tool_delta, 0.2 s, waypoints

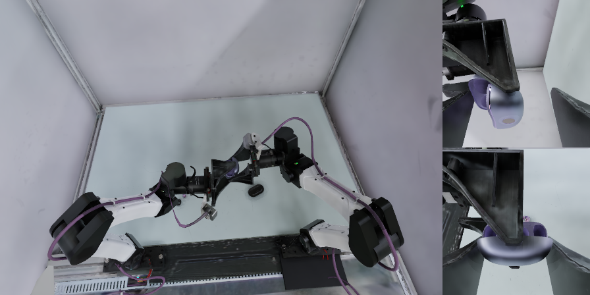R 19 727 402, -99 13 -8, -8 0 100, 64. L 20 737 392, 100 6 6, -5 100 -1, 85. Camera 956, -1 83 56, 100 2 0

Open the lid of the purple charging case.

R499500499500500501459 L499496494503498502499
